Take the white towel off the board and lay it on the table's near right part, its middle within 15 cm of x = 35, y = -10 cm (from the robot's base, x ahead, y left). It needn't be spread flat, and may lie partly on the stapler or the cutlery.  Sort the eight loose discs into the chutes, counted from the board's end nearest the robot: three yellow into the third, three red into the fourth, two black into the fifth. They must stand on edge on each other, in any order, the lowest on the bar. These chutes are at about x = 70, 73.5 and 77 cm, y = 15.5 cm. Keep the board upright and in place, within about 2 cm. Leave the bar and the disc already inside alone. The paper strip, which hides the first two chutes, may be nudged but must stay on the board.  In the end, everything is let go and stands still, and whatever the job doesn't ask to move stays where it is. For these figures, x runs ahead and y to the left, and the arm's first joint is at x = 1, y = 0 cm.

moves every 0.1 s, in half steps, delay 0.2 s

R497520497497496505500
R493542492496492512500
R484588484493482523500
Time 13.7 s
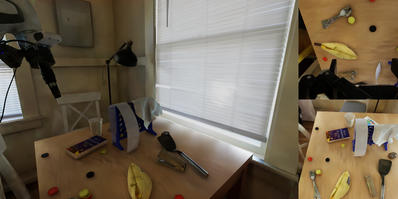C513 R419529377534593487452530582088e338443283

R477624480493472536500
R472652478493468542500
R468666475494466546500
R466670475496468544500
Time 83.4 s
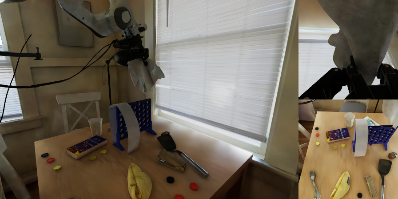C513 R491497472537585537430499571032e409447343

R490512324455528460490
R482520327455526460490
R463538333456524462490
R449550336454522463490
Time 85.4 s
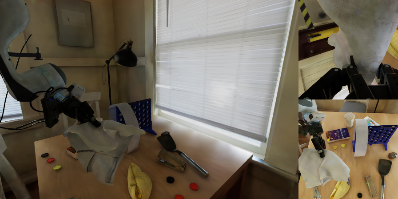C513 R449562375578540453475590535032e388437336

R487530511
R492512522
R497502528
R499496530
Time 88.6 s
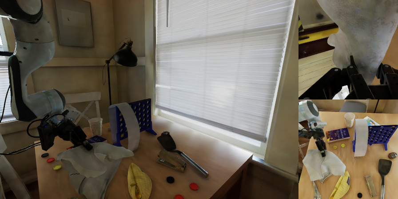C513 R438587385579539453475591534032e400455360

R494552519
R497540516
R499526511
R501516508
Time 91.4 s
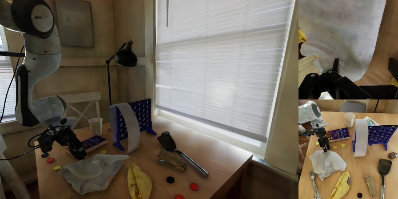C513 R425604398570563465462574556081e402459363

R436406517534500527500
R444382508536500526500
R456368500536500526500
R472380491528498520500
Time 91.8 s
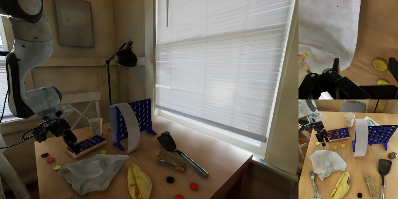C513 R415596405561576477454558568081e398449353

R484398482522496514500
R492432475511496509500
R493462473506496506500
R496482474501496504500
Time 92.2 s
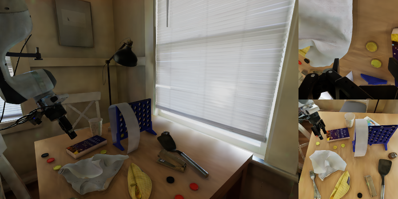C513 R411582408555583487450544575081e389438340

R497492478499496504500
R496494480499496504500
R495494485500496506500
R497492486
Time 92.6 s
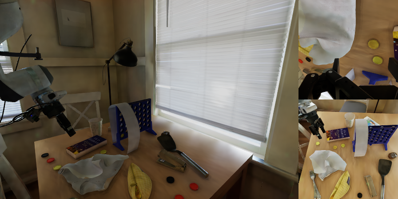C513 R411580406554583488450543575081e385436336

R499490492
R501492496
R499496498
hold
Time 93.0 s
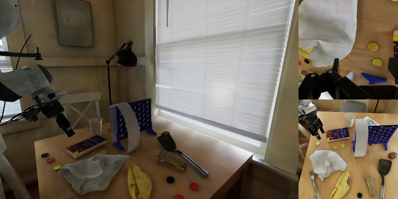C513 R411579405553584489448542574081e384435334

hold
R499504503
R499504503
R499504503
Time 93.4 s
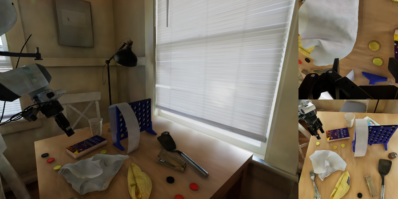C513 R411579404553584489448542574081e383434333

R499504503
R499504503
R499504503
R499504503
R492510501504508505500
R482516497508514512500
R466530492516528524500
R455540485523538532500
R449546479526554534493
R447548473528564533493
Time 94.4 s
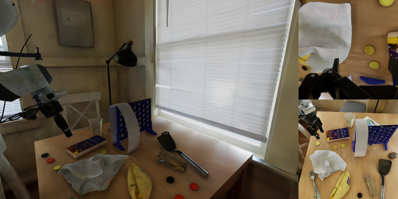C513 R406582404543590490451532581081e384435333

R447546473528574527483
R447546473526580521489
R449546475523588518480
R450548477522592514489
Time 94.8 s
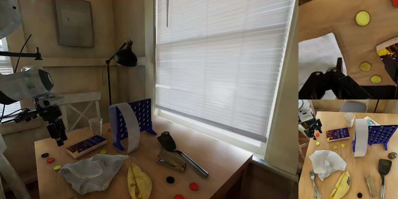C513 R399588402525597492477514596062e386435333

R458556480517592513485
R463562483515592512494
R473566488511580509495
R482570491509570508500
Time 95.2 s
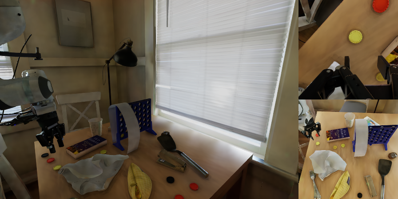C513 R393594399514599494521503598045e390437336

R488560496506554504500
R492548501503540503500
R493532504502524499500
R494520506501514497500e498512526
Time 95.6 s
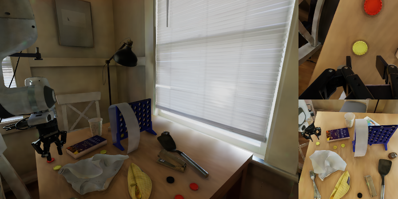C513 R391602397508600494550501587045e395440341

R496512506501506497500e491506518
R496508506
R497506503
R497504503
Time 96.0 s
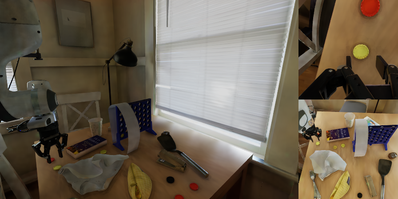C513 R391604398507600495553501585045e396442344

R498504501
R498504501
hold
hold
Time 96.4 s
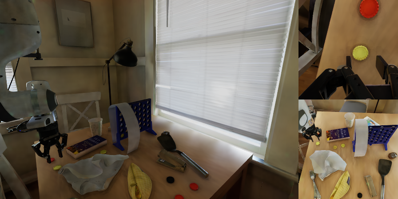C513 R391604398508600495554500584045e396442345

hold
hold
hold
hold
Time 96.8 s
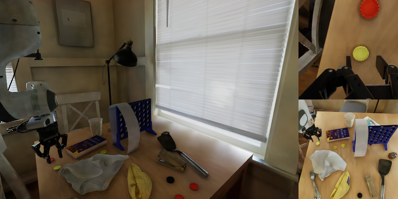C513 R391605398508600494554500584045e396442345

hold
R502510499
R502522499
R502538499
R499550503e499534553
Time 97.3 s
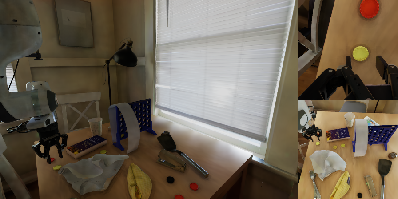C513 R391605398509599495554500584045e396443346

R495550504e489532554
R494542506
R492528507
R494518508
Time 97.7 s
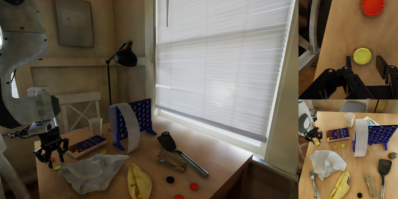C513 R392612397509599494554500584045e396447351

R498510507e482506516
R497504505e482502510
R497502503
R492498503
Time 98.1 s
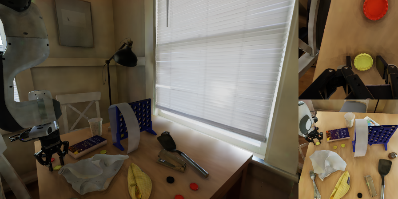C513 R392614398509599494554500584045e395449355

R494498502
R496498501
hold
hold
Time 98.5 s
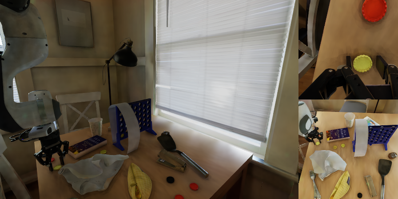C513 R391614399509599494555500583045e393449356

hold
R499500496
R499500496
R499500496
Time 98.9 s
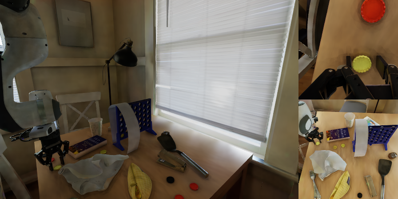C513 R391614399508599494554500584045e393449356

R499500496
R499500496
hold
hold
hold
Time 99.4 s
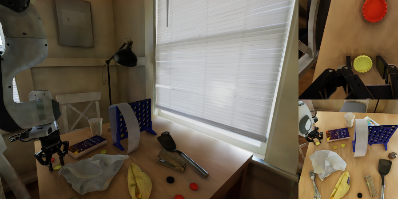C513 R391614398508599494554500584045e393449356

hold
R500498500500500500460
R500498500500500500460
R500498500500500500460
R499500498499500498469
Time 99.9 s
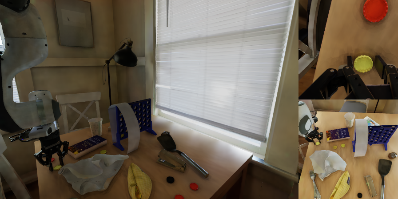C513 R391614399508600495554500584031e393449356

R499500498499500498470
R499500498499500498470
hold
hold
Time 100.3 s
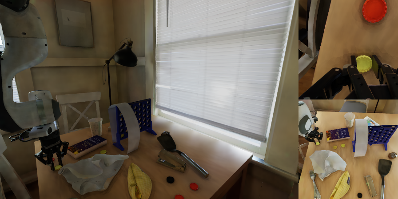C513 R391614399508600495554500584030e393448355

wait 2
R501476497
R501454497
R510406499501502502490
R523364501
R576356500511502507490
R621366497521504512490
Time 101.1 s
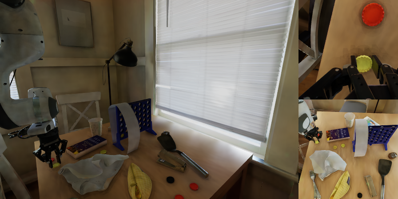C513 R389607400505600495556502583030e392444349

R657390492527504518490
R671410494530506521490
R672420504536506526490
R676420515539506529490
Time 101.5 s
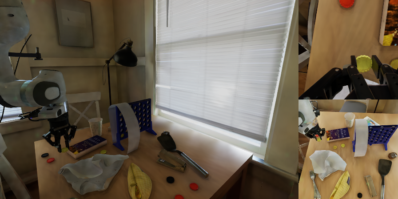C513 R405591401496600504560499580030e389436333

R679418525540506533490
R681412537542504539490
R678408552546504542490
R668412560546504544490
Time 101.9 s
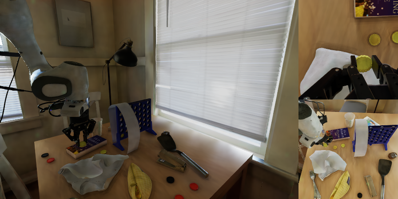C513 R429582400484597520565495576030e391434327

R651422574547504546490
R642432583546504550490
R630440592549502551490
R623444598549502553490
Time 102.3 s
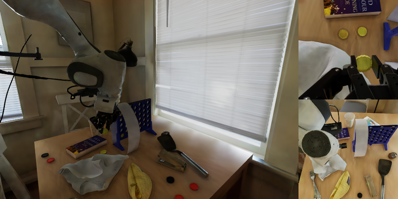C513 R451569406467586540569493572030e401437324

R613448604551502552490e654594518
R603450607551502552490e649606518
R593452608551502551490
R587454610549500551490
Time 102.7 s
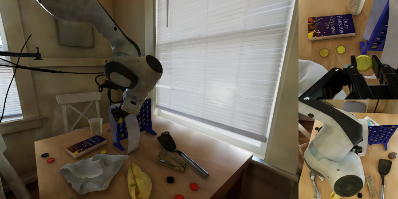C513 R465560418449564557572495569030e418446325

R584452607548500549490
R585450604548500549490
R581454591543502547490
R577456578538502544490
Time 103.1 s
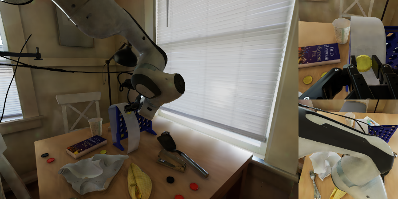C513 R473554433438538568573497568030e434460328

R568464558530502534490
R560468541524502528490
R548472524517502520490
R539474510511502513490
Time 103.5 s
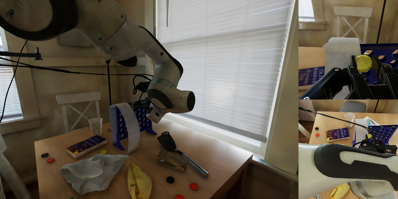C513 R479551443433518572573499568030e443474330

R534476501508502510490
R528478497507502508490
R526480496504502507490
R526482496504502507490
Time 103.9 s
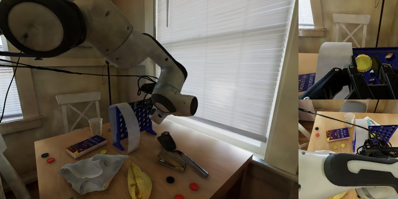C513 R480550445433514573573499568030e445479331

R523486494504502507490
R516492497504502505490
R508498499
hold
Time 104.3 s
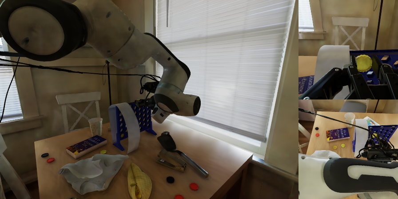C513 R484547444433511573574500567030e446480330

R497500503
R495500504
hold
hold
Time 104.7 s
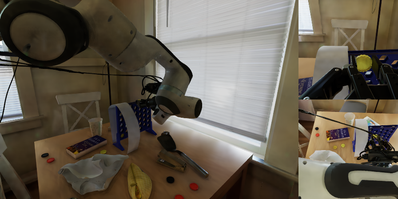C513 R484548444433509574574500567030e447481330

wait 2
R489500510
R479498520
R458496544497498499490
R439494563497496497490
R435494570
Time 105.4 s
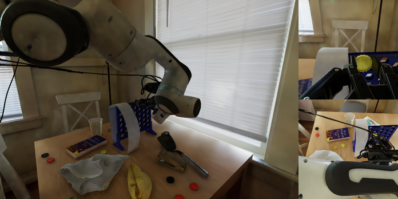C513 R482547446432508573573500568030e446481332

R436496568
R453498549
R468500530495502497490
R484508509495504497490
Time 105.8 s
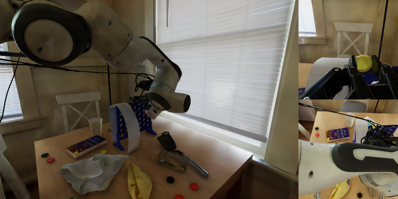C513 R472545457430508571571500571030e445481336

R496514499495504497490
R499520496497506497490
R501524496497506497490
R501528496497506497490
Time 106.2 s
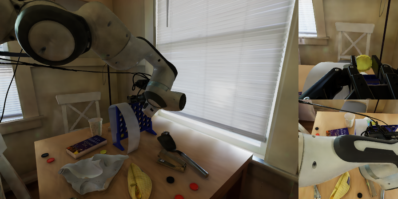C513 R470545459429508570570500571030e444481337

R501530496497504497490
R501528496499504496490
R501524497499504496490
R501520497499504496490
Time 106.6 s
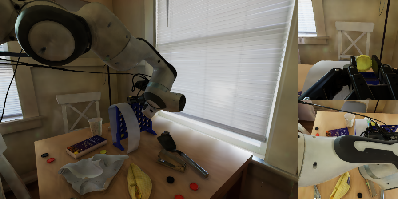C513 R470547459429508570571501571030e444481337

R503518497498504494490
R504516499498504494490
R504516499498504494490
R499514498
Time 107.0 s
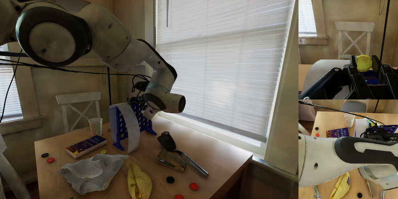C513 R470548459430509571571502570030e444481337

R497510497
R496504495
R498500494
R499496496
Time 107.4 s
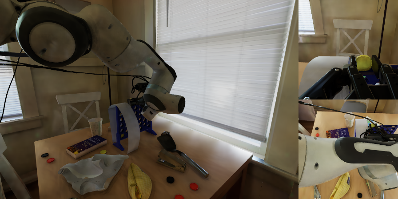C513 R470550459431510571572501570030e444481337

R499494496
R499494496
R499496498
hold
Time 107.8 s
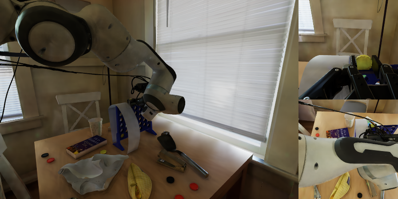C513 R470550459431510571572500570030e444481337

hold
hold
hold
hold
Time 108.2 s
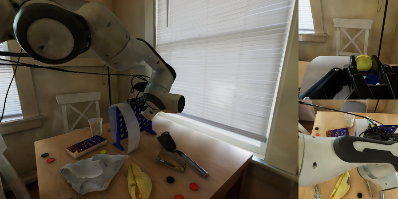C513 R470549458431511571572500570030e444480337

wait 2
R501500502500500500515
R501500502500500500515
R501500502500500500515
R501500502500500500508
hold
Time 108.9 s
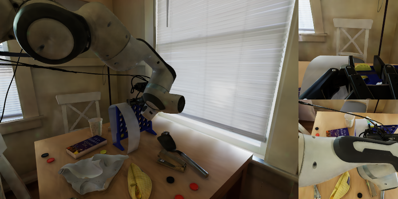C513 R470549458431511571572500570046e444480337

hold
hold
hold
hold
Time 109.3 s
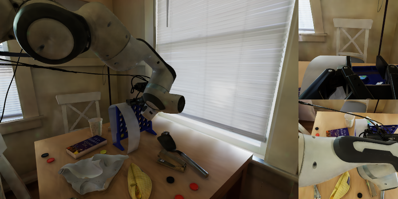C513 R470549458431511571572500569046e444480337

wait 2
R516496484
R533492466
R550492422498500494500
R561492380494498489500
R523508349486496477500
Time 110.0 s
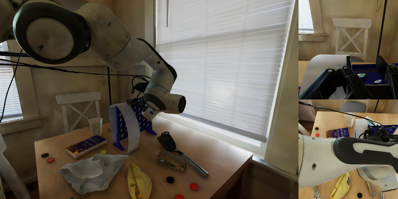C513 R474550456432512573573500568046e444479335

R476526333479494469500
R429542332472492461500
R401552335468492454500
R390560353462492449500
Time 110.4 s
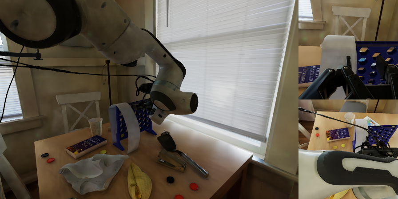C513 R479554436434525571573496568046e441470328

R385562365459492446500
R389564394456492445500
R394564417456492445500
R400564447454490446500
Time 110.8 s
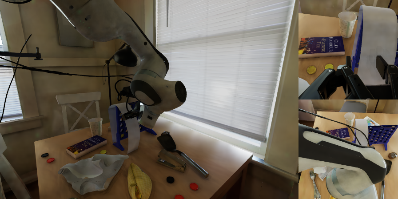C513 R468564418443553563570491571046e428453325

R407564468455490448500
R415562491454490450500
R420560508454492452500
R426560525455494454500
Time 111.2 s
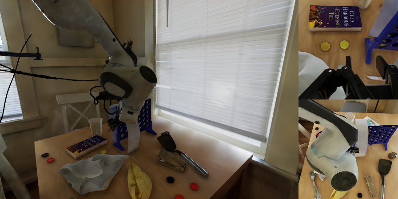C513 R456574414459579546564489576046e414443329

R430560538455494454500
R433560546456494456500
R437562551456496456500
R442572553456496458500
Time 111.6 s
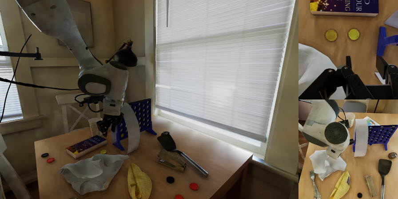C513 R446583419480595524558492581046e405442336

R446582554456498458500
R462594551463498466500
R477602546470500472500
R499596530477500482500
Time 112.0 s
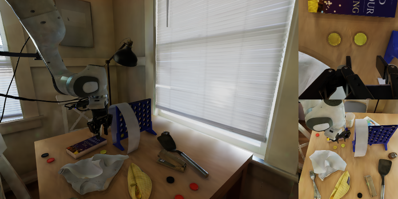C513 R435591426501600504554496584046e399445347

R513584515484502491500
R519560506490502495500
R518536504492502496500
R513522506495500497500
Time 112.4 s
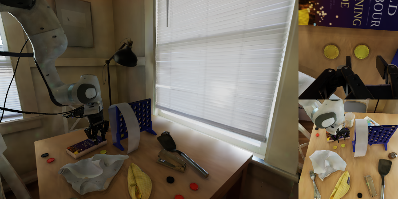C513 R433602428507600496554499584046e397451357

R506514506
R502514506
R501514502
R501514502
